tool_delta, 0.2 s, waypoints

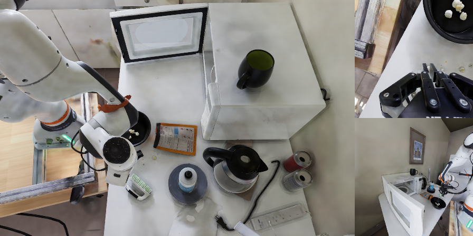R -198 893 255, -12 98 18, 85 1 52, 11. Camera 960, 0 89 46, 100 0 0

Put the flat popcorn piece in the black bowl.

R528520486514509486497
